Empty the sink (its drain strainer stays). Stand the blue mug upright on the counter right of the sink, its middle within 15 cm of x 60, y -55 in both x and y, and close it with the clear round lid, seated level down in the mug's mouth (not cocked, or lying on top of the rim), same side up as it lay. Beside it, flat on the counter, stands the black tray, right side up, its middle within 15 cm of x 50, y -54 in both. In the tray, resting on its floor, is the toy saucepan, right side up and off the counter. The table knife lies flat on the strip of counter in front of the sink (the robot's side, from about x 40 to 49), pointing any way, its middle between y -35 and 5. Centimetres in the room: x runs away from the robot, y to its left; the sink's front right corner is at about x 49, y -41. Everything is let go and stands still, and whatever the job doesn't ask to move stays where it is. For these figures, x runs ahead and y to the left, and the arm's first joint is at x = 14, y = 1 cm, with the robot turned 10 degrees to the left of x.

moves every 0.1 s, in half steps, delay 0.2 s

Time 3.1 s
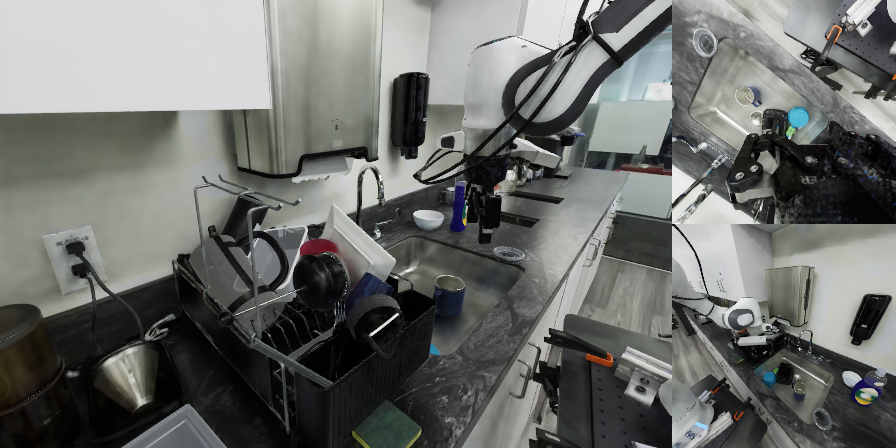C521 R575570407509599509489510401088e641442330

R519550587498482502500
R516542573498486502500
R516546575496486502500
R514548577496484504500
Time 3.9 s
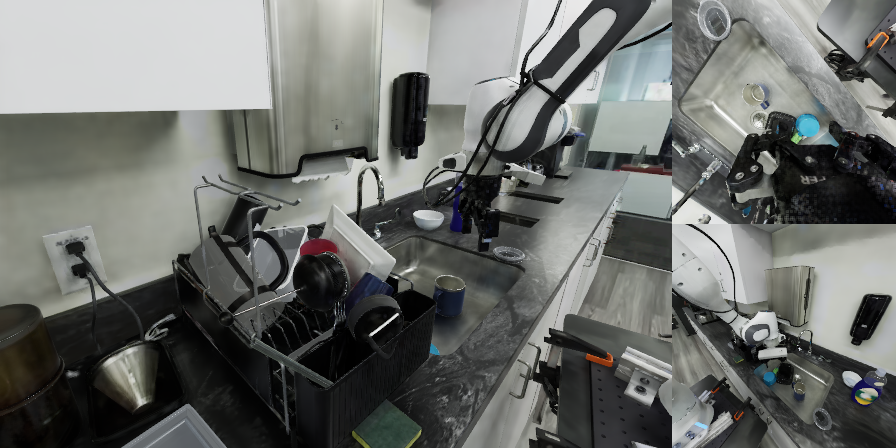C521 R582584425505600506504506400088e628444345

R519556585498482504500
R516546571498486502500
R516552571498486502500
R514558571498486504500
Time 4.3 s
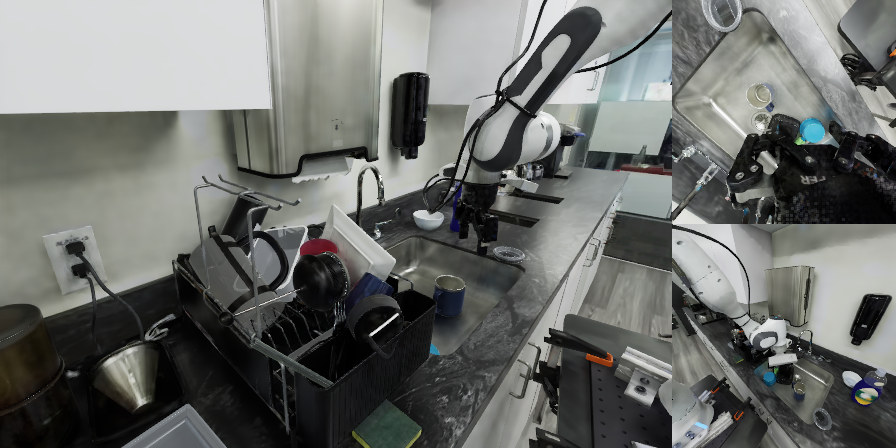C521 R585591434503600503512503401088e621447354

R514562573498484504500
R514576569498484504500
R510580564498486504500
R505578556498488504500
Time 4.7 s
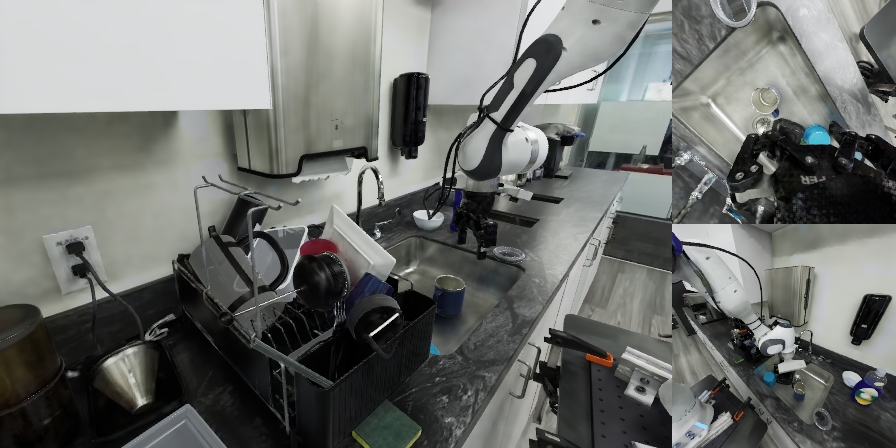C521 R589598442502600501518501402088e616452363

R500558542500490504500
R498548536502492504500
R496540530502494504500
R495534526502496504500
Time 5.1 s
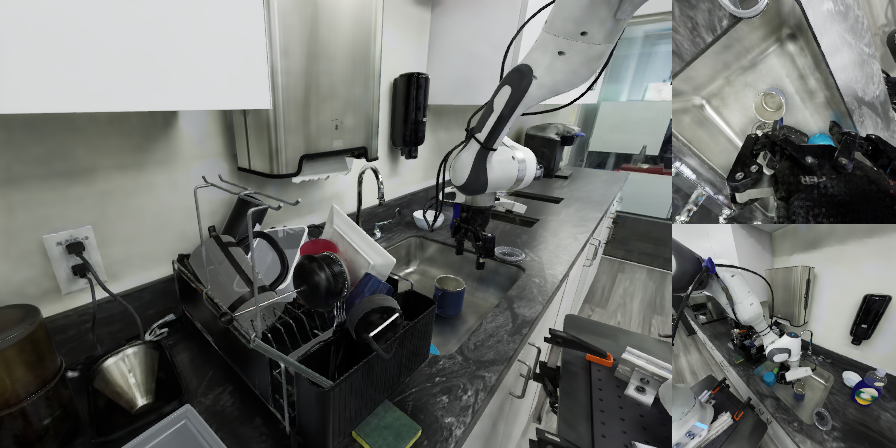C521 R591608448502600499523499403088e612458372

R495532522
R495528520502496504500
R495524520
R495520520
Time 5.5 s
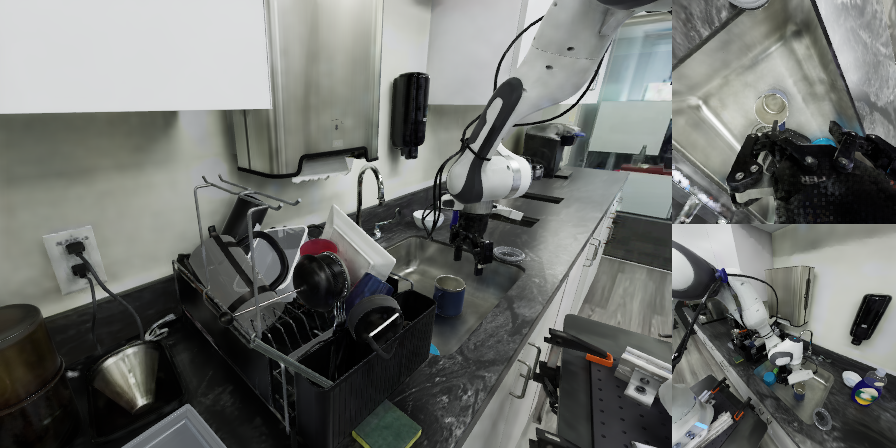C521 R592614450502600499525499403088e610462377

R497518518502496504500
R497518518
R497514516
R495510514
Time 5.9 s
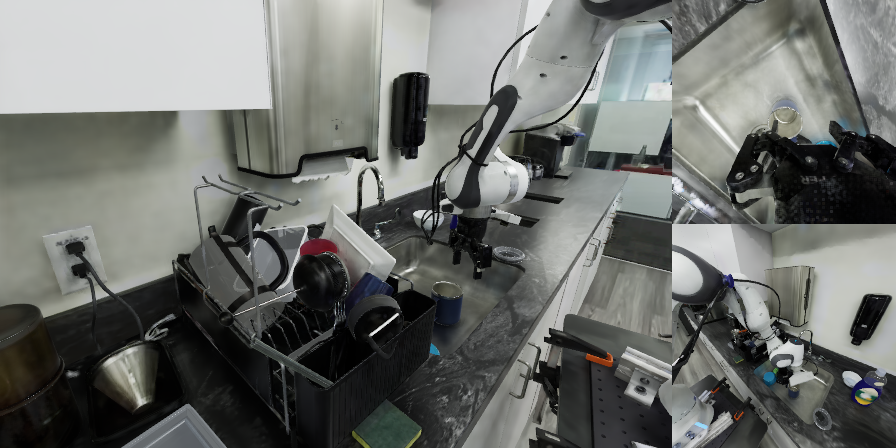C521 R592617451502600499527498404088e609464379

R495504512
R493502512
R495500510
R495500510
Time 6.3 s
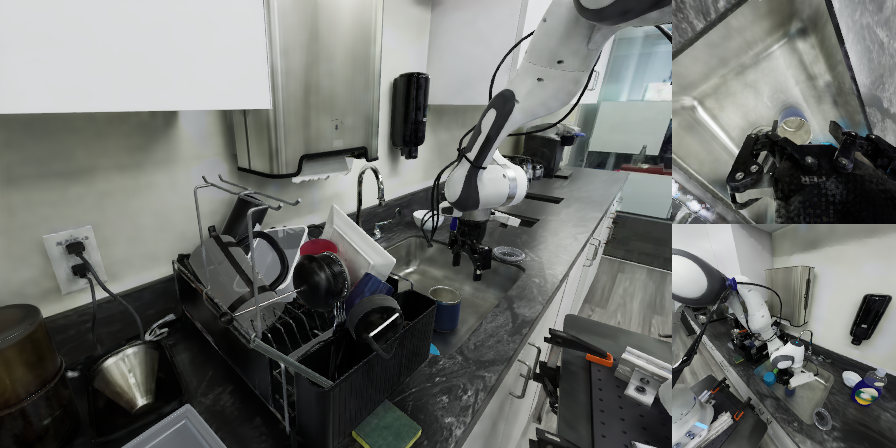C521 R592619452502600498527498404088e609465381

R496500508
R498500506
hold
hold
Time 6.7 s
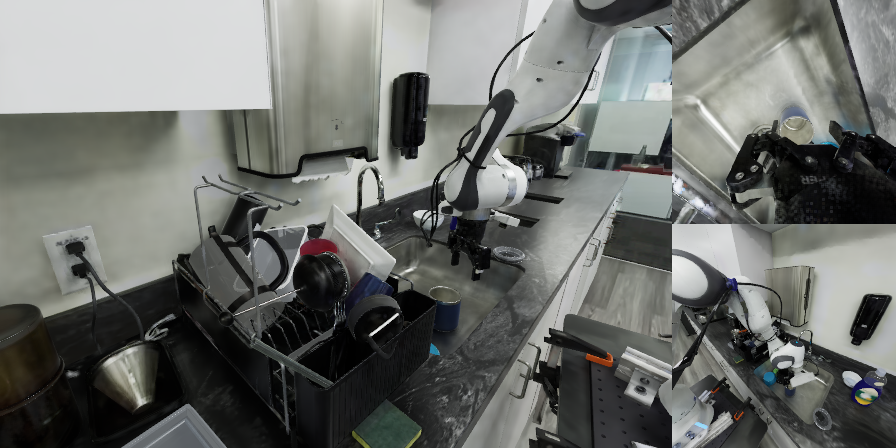C521 R591619453500600500528500404088e609465381

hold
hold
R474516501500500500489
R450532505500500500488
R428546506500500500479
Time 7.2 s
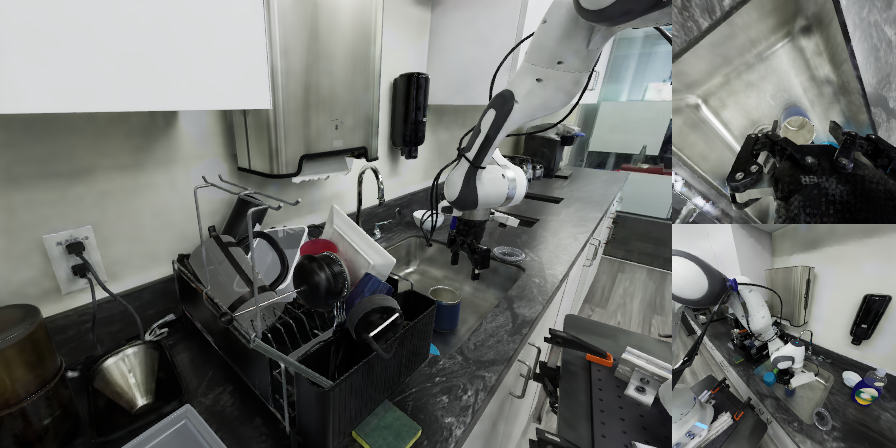C521 R591619453500600500528500404087e609466382

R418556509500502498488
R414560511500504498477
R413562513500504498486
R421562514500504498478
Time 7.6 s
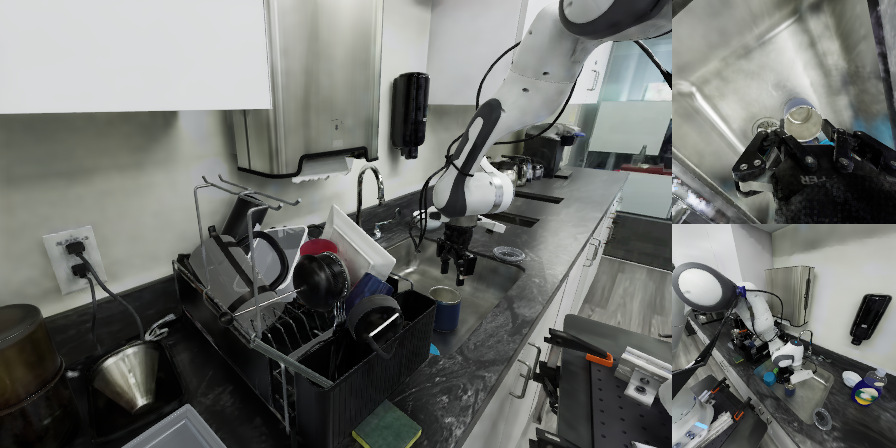C521 R582624453499600499529500404066e605470384

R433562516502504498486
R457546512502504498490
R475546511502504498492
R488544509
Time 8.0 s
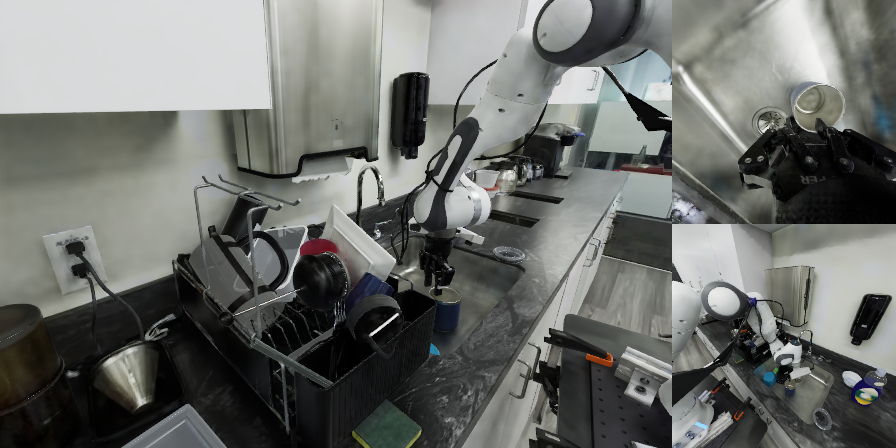C521 R570633454499600499530500405046e599478387

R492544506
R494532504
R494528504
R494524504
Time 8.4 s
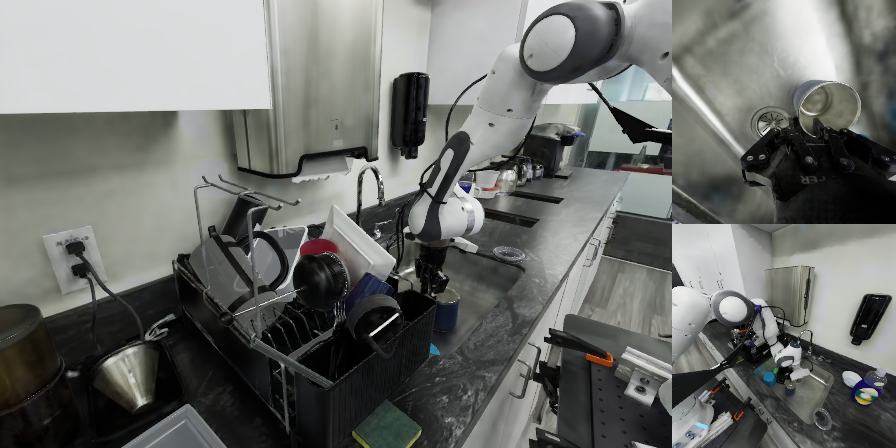C521 R568639455499600499530500405040e597484390

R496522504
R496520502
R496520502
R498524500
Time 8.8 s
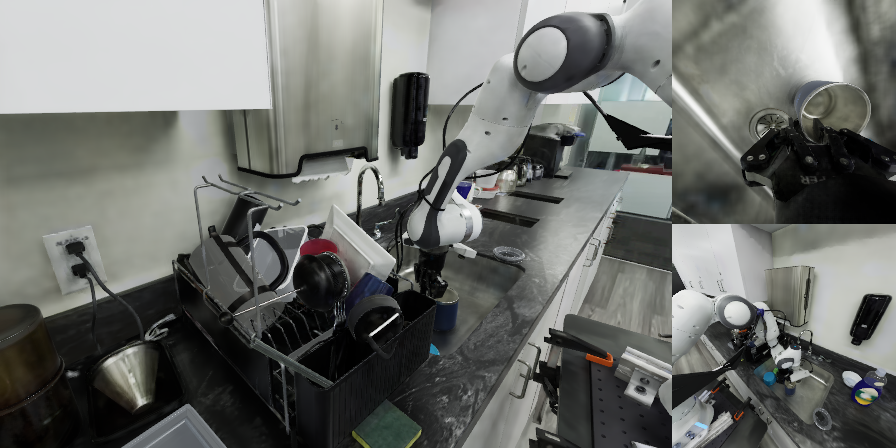C521 R568643455500600500530500405040e596487391

R498526500
R498520498
R496512498
R496504498
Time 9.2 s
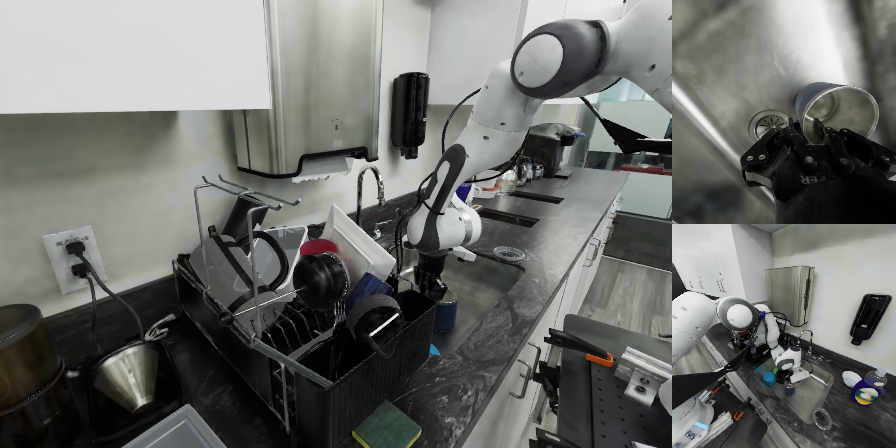C521 R568645455499600500530500405040e595489392

R496500498
R496500498500504498460
R498500498500504498460
R498500498500502498463
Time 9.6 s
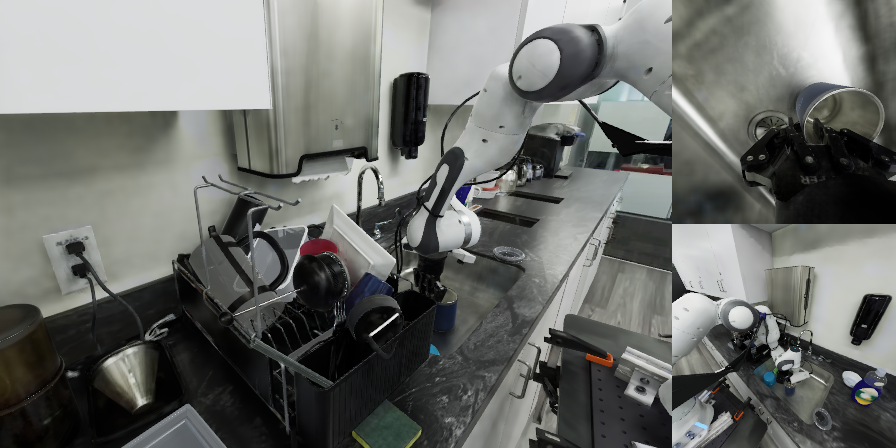C521 R568647455499600500529500404039e595490392

R498500500500500498472
R498500500500500498480
R490494501502502500486
R484494501502502500488
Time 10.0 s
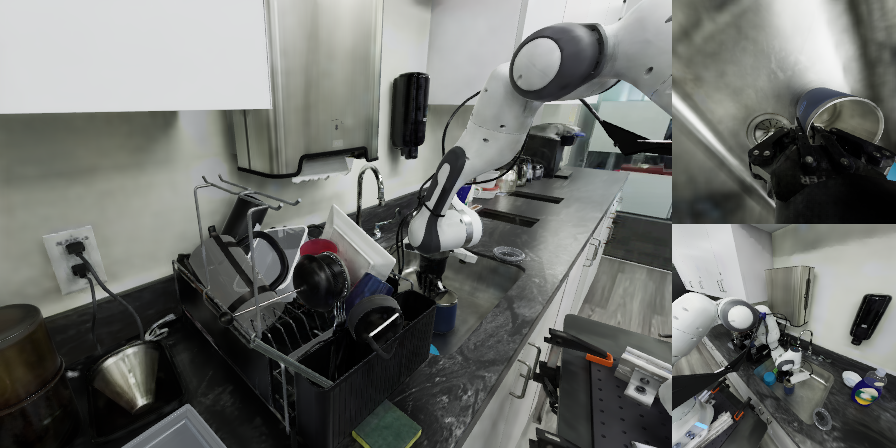C521 R570646455500600499528499404013e595489392

R484494501502502500488
R484494501502502500488
R484494501
R484494501
R484494501
R484494501
R484494501
R484494501
R484494501
R484494501
R484494501
R484494501
R484494501
R484494501
R492460502
R498424502
R504390502
R510358503
R520338507500506500490
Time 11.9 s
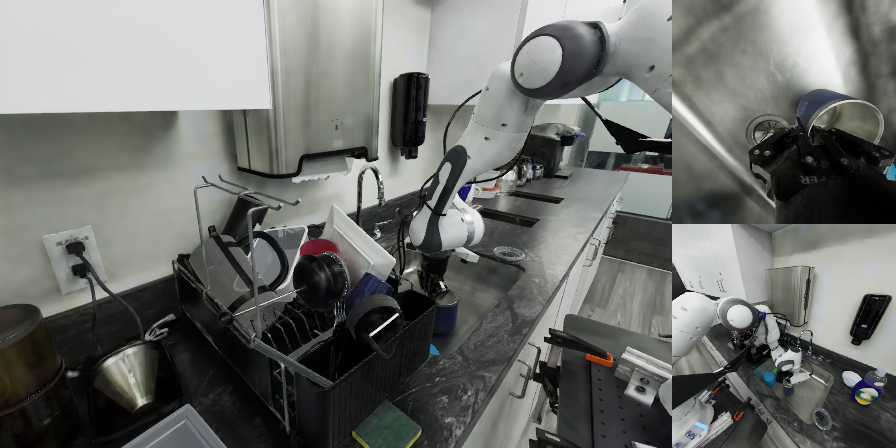C521 R571645455500600499528499404011e596487392

R530334504500512500491
R552336507498522498492
R576344506498532496493
R595352511496542496493
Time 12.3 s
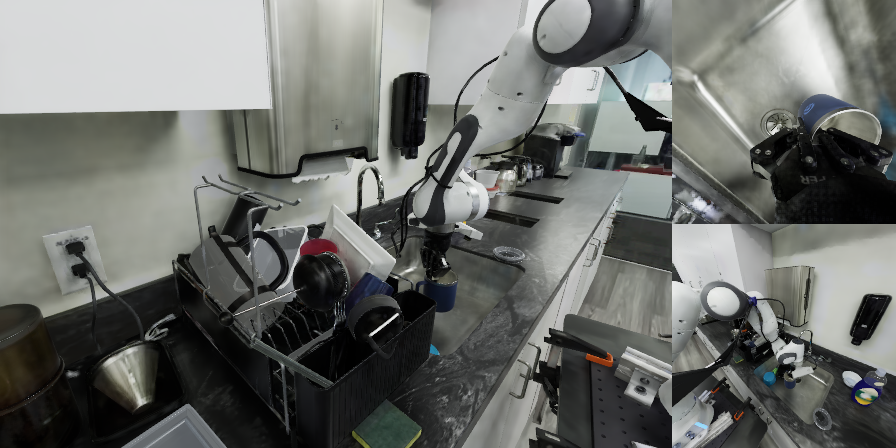C521 R571627459498600501524501403007e601476386

R605358514496548496493
R611374518496552496493
R615388522496554498493
R613418518494550498493
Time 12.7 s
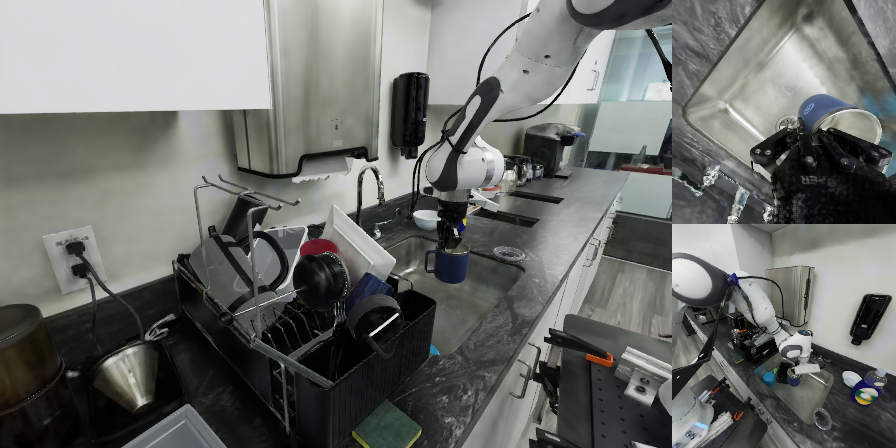C521 R581610465499600502505502400007e607466381

R609444516494544498493
R599460515494540498493
R593474517496536500493
R589478521496536500493
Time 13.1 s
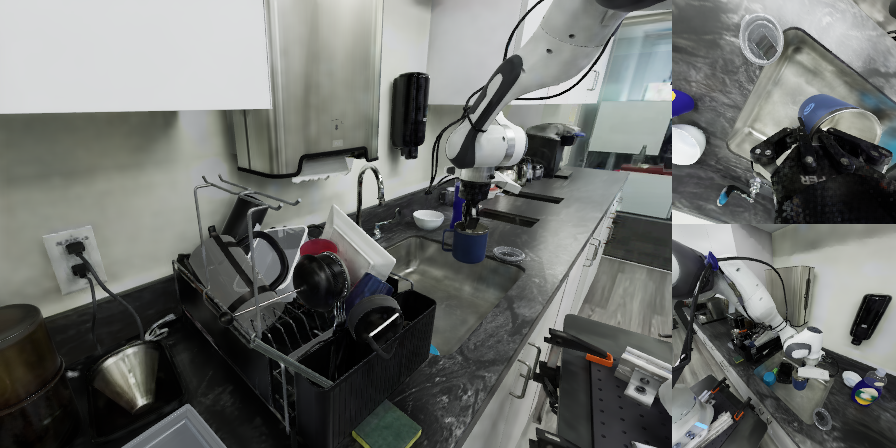C521 R597598471500600502479502402007e613461378

R588482525496536502493
R565484520496528502493
R565488524494526502493
R570490526494528500493
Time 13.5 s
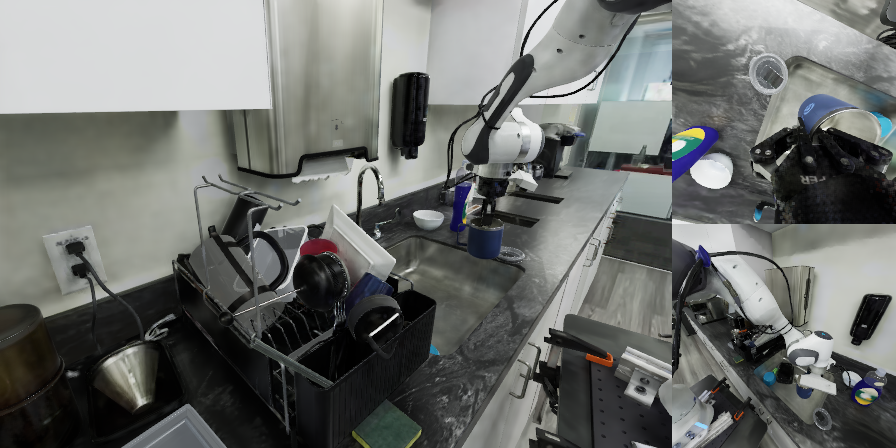C521 R613596475500600502459502409007e617461379

R580492532496532500493
R566492526496526500493
R570492528496526500493
R572490530496530502493
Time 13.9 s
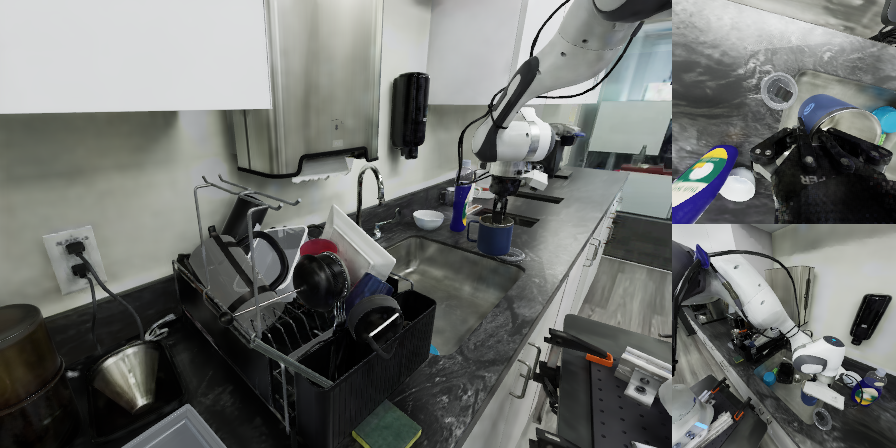C521 R623597480500600502446502416007e620463382

R580490534496534502493
R566490526496526502493
R570490528494526500493
R572490530494528500493
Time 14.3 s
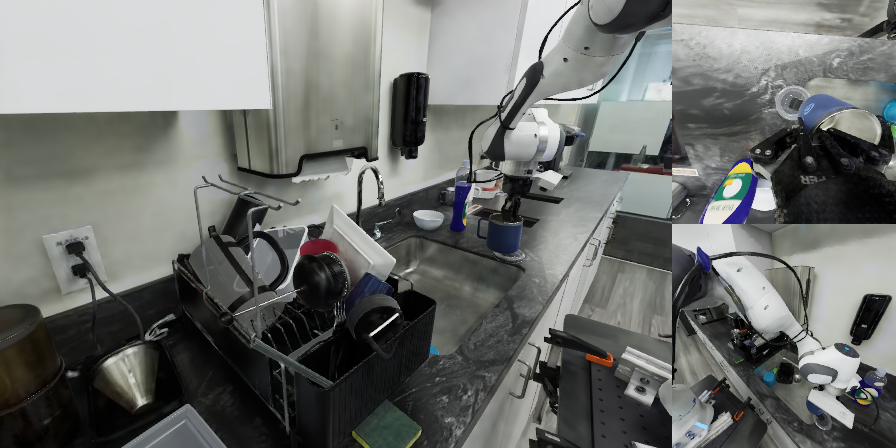C521 R634597484500600502434502424007e622465386

R580490536496532502493
R564490528496526502493
R570492530496526502493
R572490532496528502493
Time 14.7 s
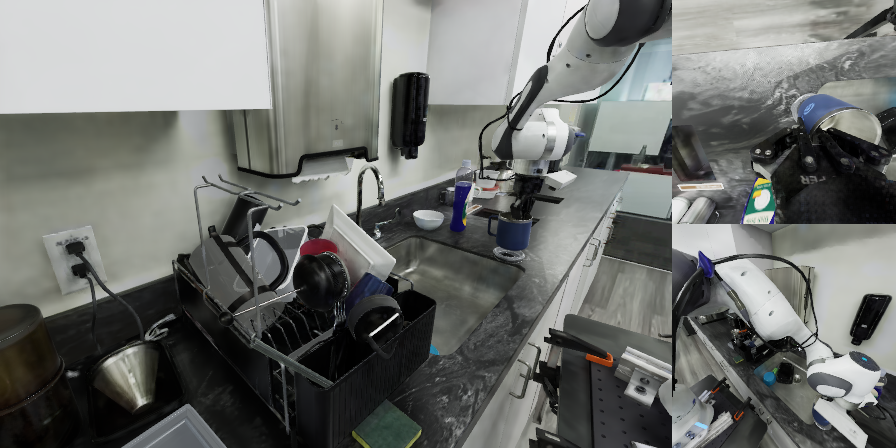C521 R645597488500600501424501435007e625468389

R580490536496532500493
R566490528496526500493
R568490530496526500493
R570490534496528502493
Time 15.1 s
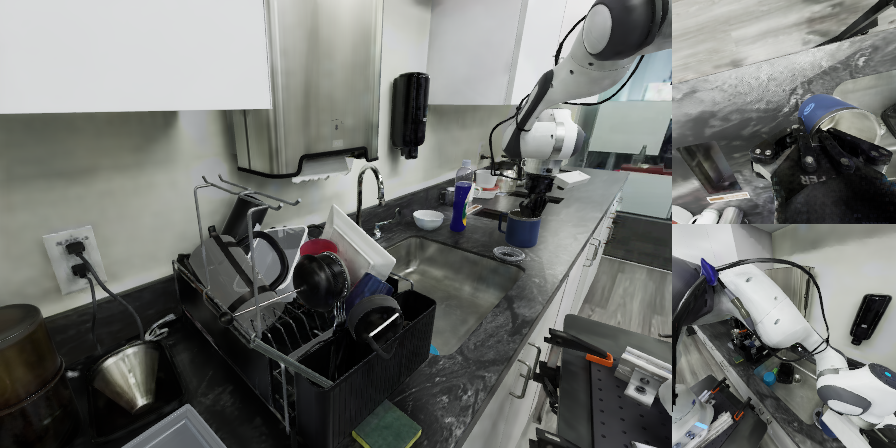C521 R656598493501600501416501446007e628472393

R580490538496532502493
R566490530496526502493
R572490532496526502493
R572490534496528502493
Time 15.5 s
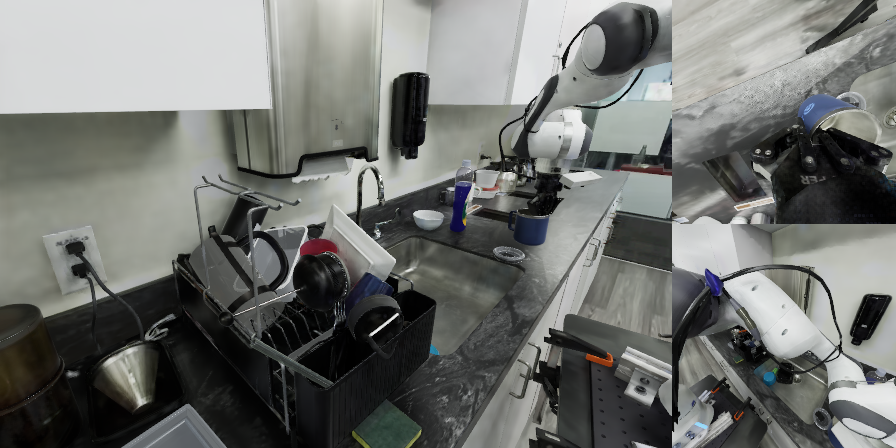C521 R665598496500600501409501458007e631476396

R580490540496532500493
R566488532496526500493
R570490534496526500493
R572490536496528502493
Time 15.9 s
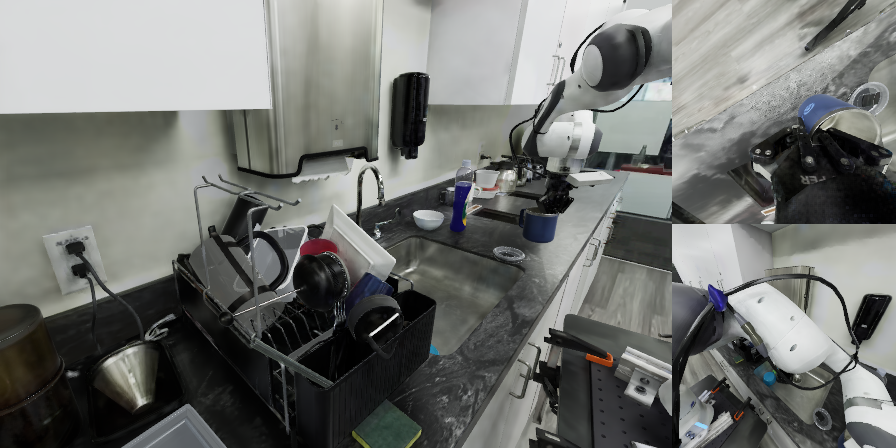C521 R678599501500600501404501473007e636482401

R582490539498532502493
R568488532498524500493
R566490532496522500493
R556492531496522500493
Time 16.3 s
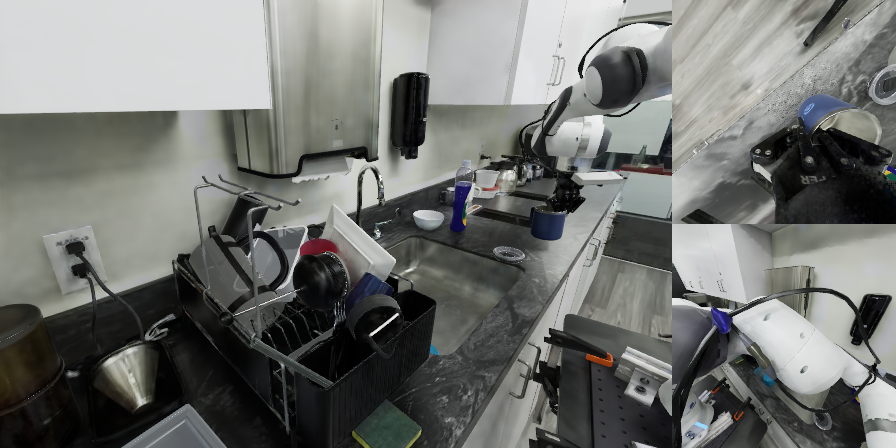C521 R689599506500600501401500488007e642489404

R552490531496520500493
R548492527498518500493
R541490524496514500493
R529488516496510500493
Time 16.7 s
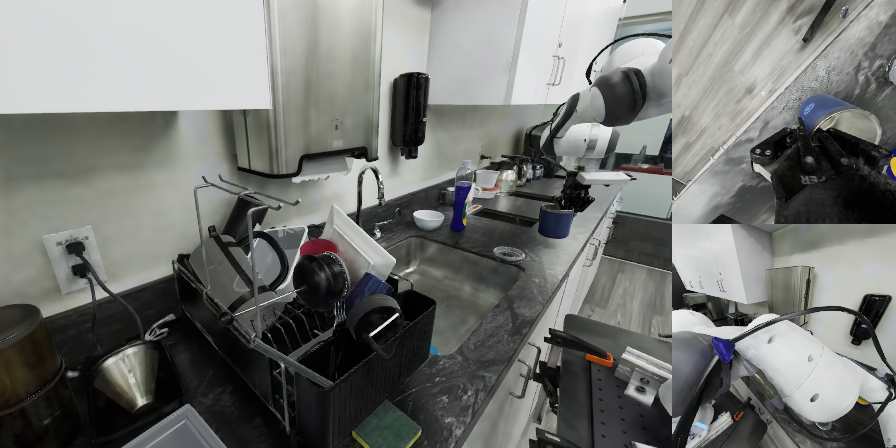C521 R697600510500600501400500500007e648496406

R517494511496506500493
R508498508
R504500506
R504502504498502500493
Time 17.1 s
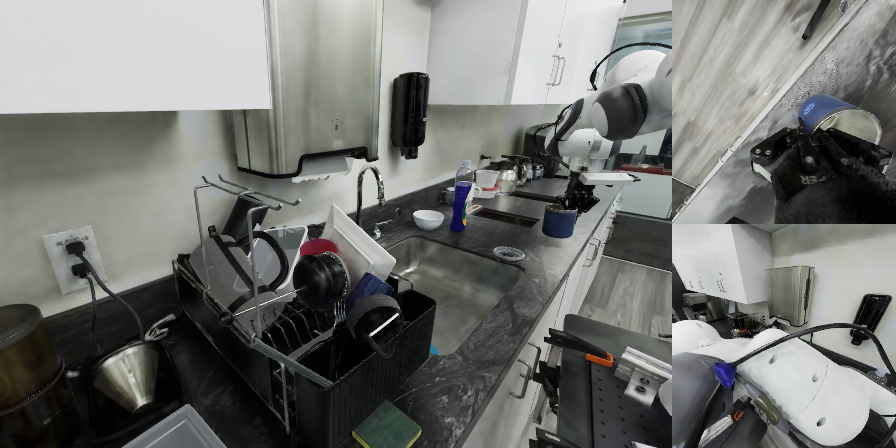C521 R702601512500600501400500505007e651502407

R506502502
R508500502498502502493
R506494502
R504490502
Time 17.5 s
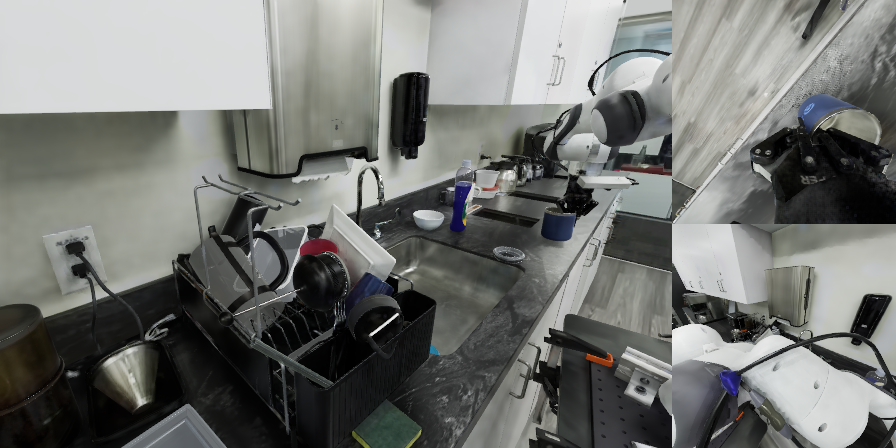C521 R703604512500600501400500506007e652505408

R502486502
R500482502
R500482502
R500482500
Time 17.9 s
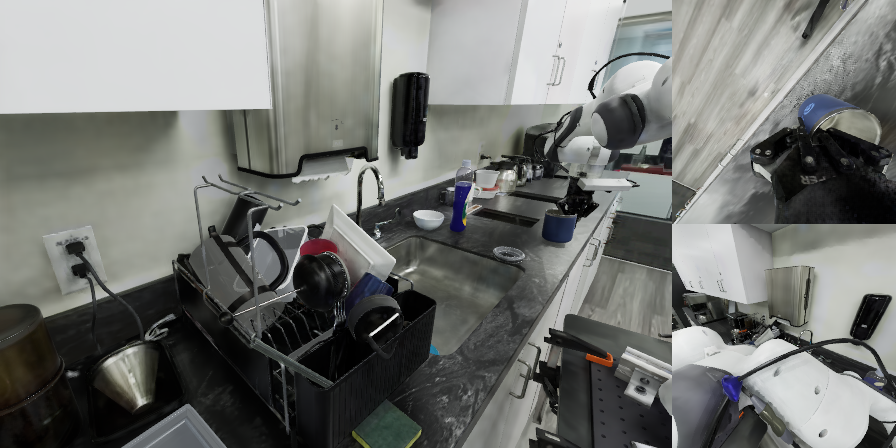C521 R703605513500600501400500507007e653506408

R500484498
R500490496
R502494496
R500498496
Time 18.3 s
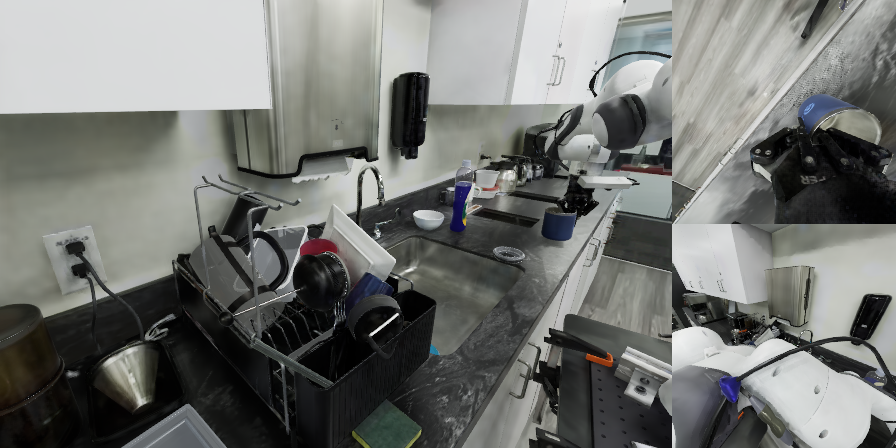C521 R703604513499600501400499507007e653506408

hold
hold
hold
R500510498
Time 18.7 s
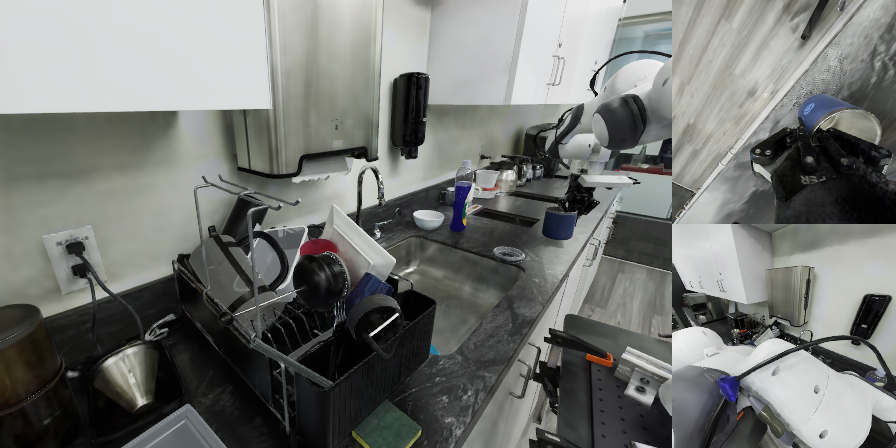C521 R703603513499600500400499507007e653506408

R500516498
R500518500
R500522500
R500522502
R500520504
R500520506
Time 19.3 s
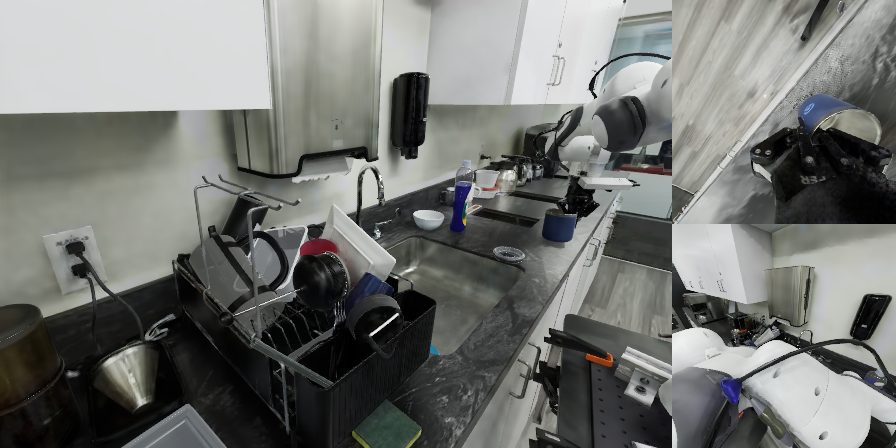C521 R703605512499600499400499507007e653507408

R502518508
R503518510
R503514512
R503510514
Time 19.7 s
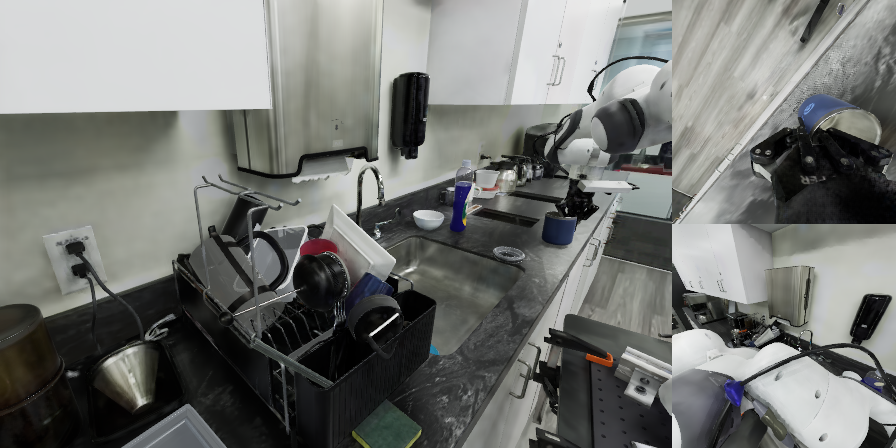C521 R703607511499600498400499507007e653508408

R503508514
R505506514
R505506514
R505506512
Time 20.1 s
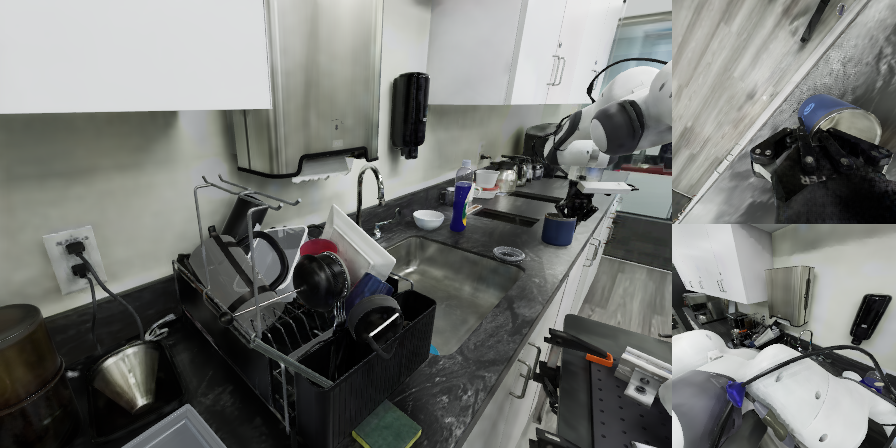C521 R703608511499600498400499507007e653509409

R505506512
R502506508
R500506504
R500506502
R500506500
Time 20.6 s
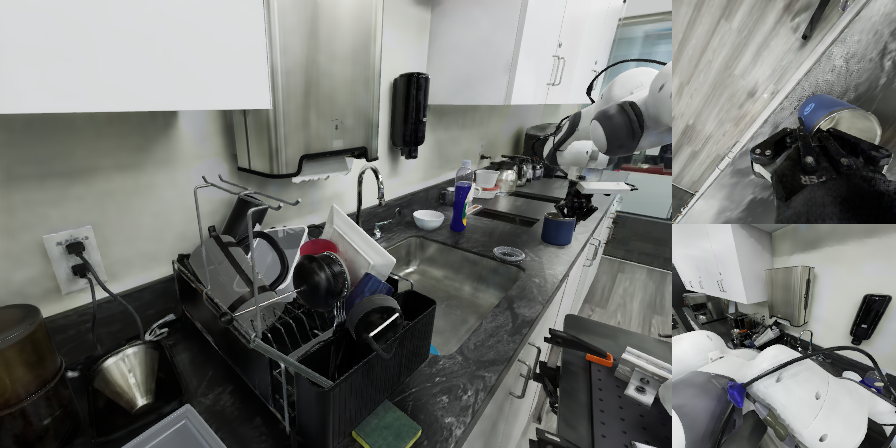C521 R703608512500600500400500506007e653509409

R498506498
R498506498
R498506498
R498504498
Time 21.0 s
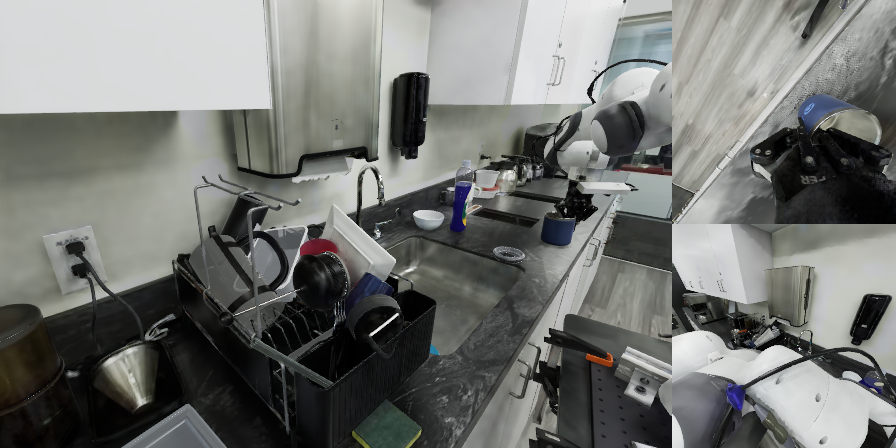C521 R703609513499600500400499507007e654509409

R498504498498500498532
R498504498498500498532
R500504498498500498530
R502500498498500498522
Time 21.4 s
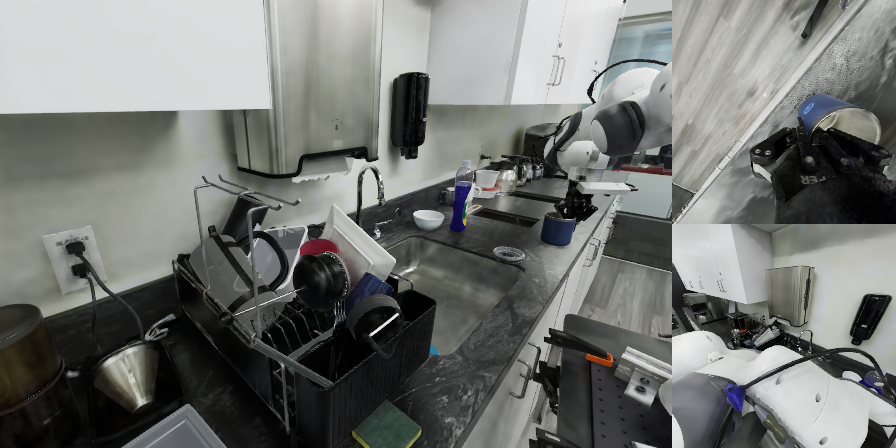C521 R703609513499600500400499507008e654509409

R504494500500500498513
R504490500500500498505
R504492500
R504492496
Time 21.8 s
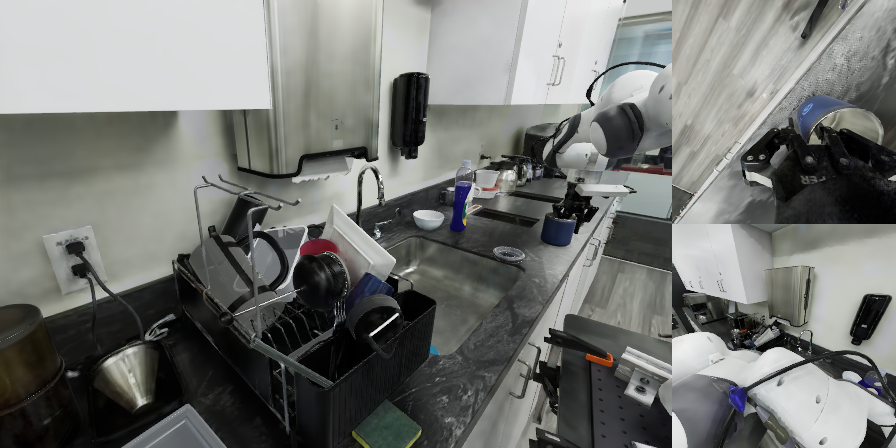C521 R703610513499600500400499507039e654510409

R504494496
R502496494
R502496496
R500496496
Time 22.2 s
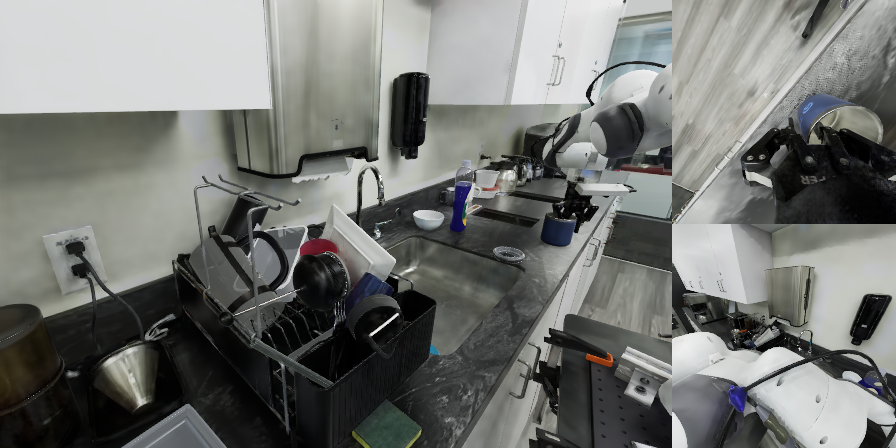C521 R703610513500600500400500507039e654510409

R500496496
R500460496
R498424496
R496394494
R489376489
R471394476496510504500
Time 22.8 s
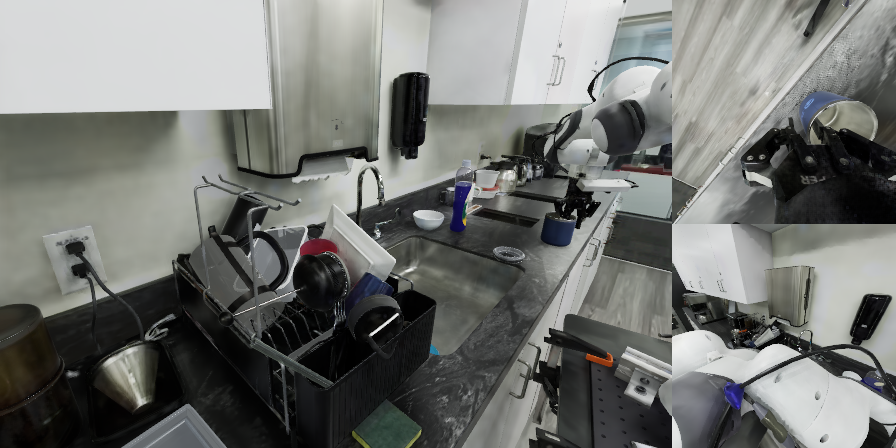C521 R704604514501600501400501506039e653508408

R452420465494518504500
R427460450494530504500
R408488439494536502500
R417502443494532502500
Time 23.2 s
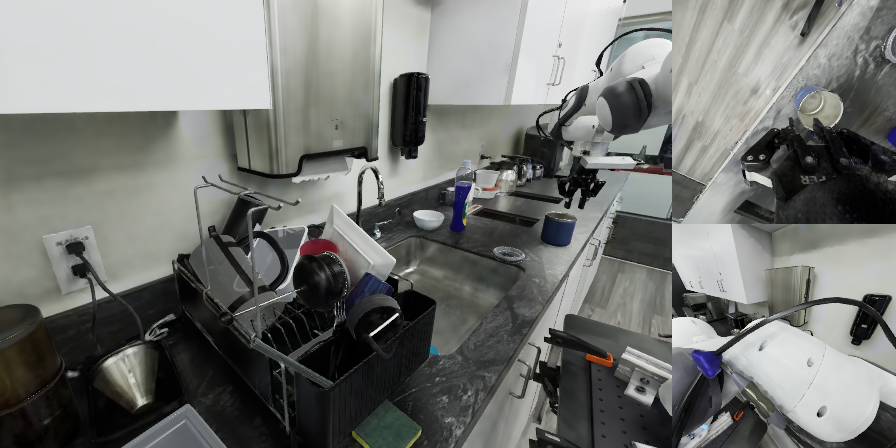C521 R703589515501600503401501510039e652499406

R417508443498534502500
R419506442500538502500
R433504448500534502500
R425502446502536502500
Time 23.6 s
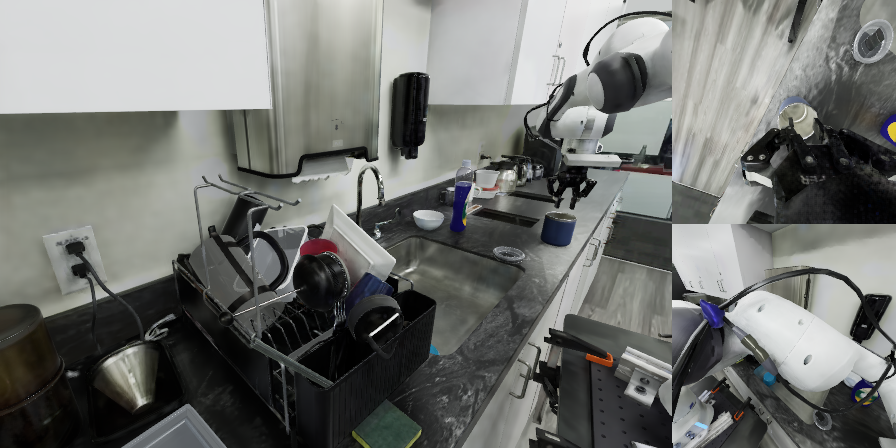C521 R691587509501600499404501526039e643489404

R419500446502540502500
R429500454502534504500
R423498452502536504500
R419498452504540504500
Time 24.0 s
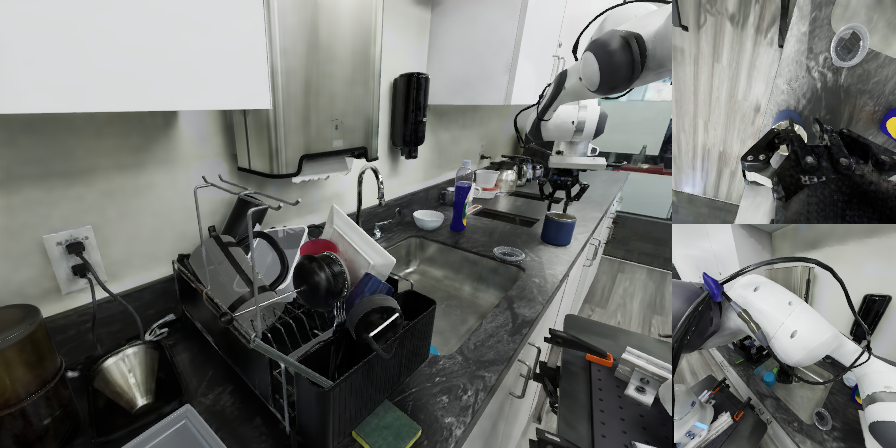C521 R680588503502600498411502546039e634481400

R430498458504534504500
R423500456504536504500
R419500454504540504500
R432498460504536504500
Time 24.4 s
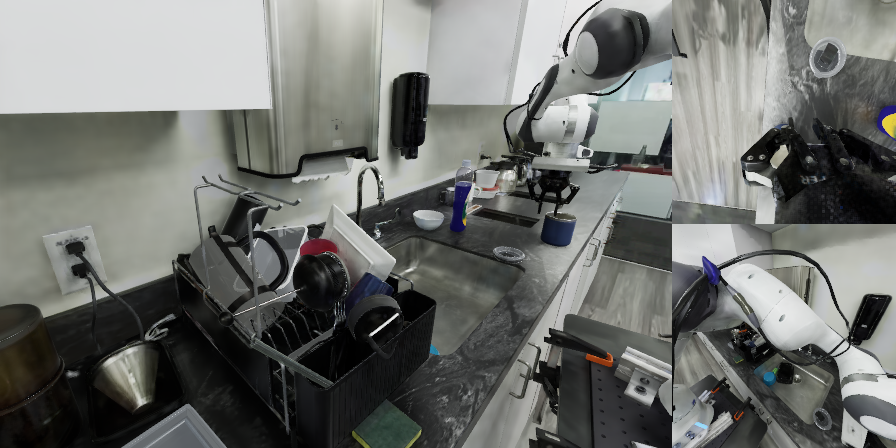C521 R669588497502600498420503561039e628475395

R426498458504536504500
R422498458504540504500
R432496464506534504500
R426498462506536504500
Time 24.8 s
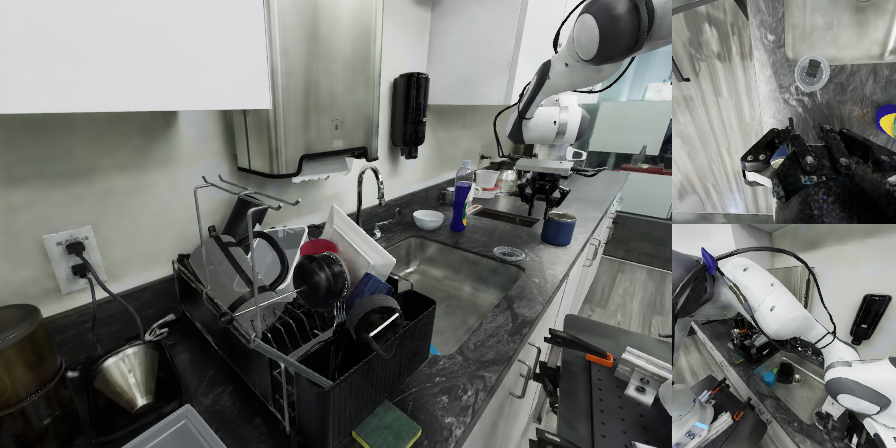C521 R659589491502600498433503574039e622471391

R422498460504540504500
R432496464504536504500
R436504468504534504500
R442510471504530504500
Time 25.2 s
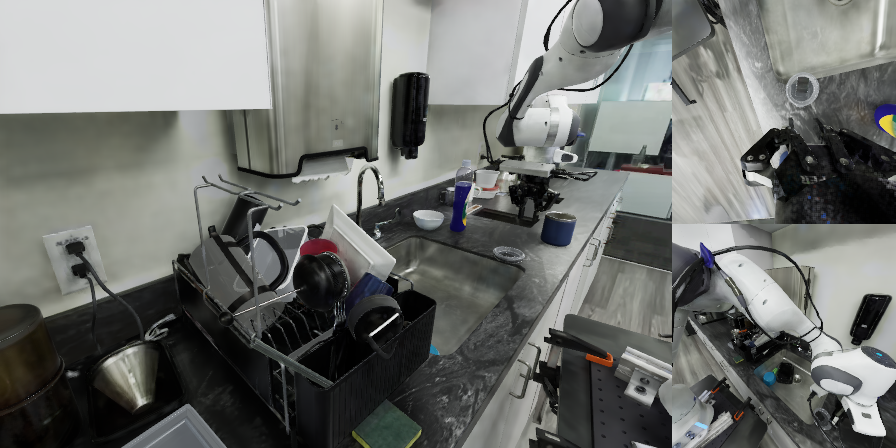C521 R648589486502600498447503585039e618467386

R451512475504528504500
R467520484504520504500
R482522493506512504500
R492524498506508504500
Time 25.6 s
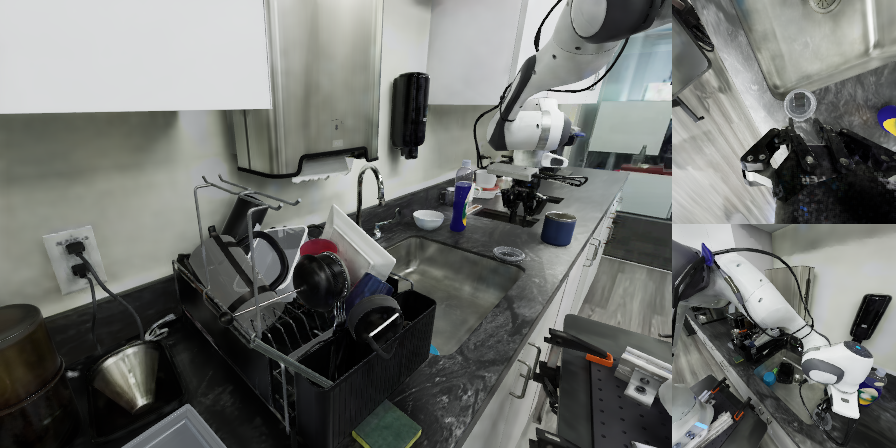C521 R639592481502600497459503591039e614465383

R496524504504506504500
R492524506504504502500
R491524511
R491526513
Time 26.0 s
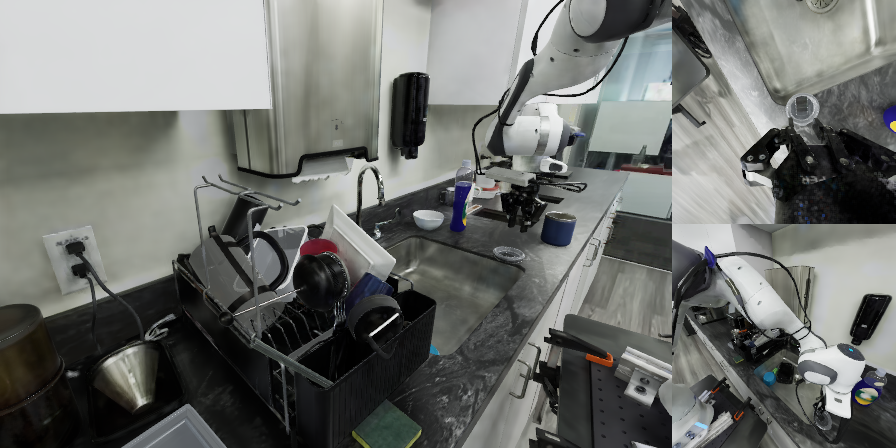C521 R638594479501600498463502593039e613465383

R493528512
R495524512
R495518512
R497512514
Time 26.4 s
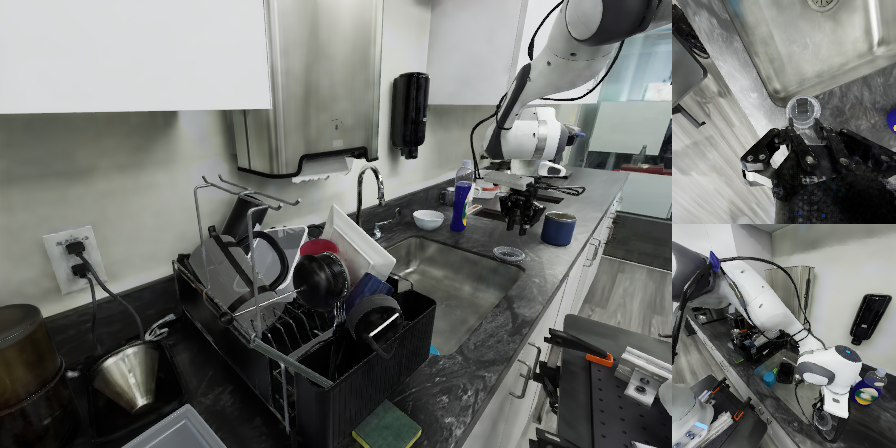C521 R638597479502600498463502593039e612466383

R497508514504502504500
R497508514504502504500
R497508514504502504500
R497506512
